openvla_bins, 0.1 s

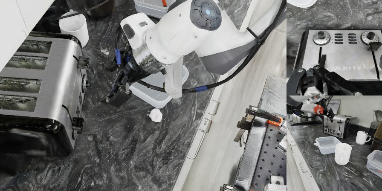R -90 -23 950, -59 36 72, -9 86 -51, 89. Camera 963, 0 -51 -86

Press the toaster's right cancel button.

done
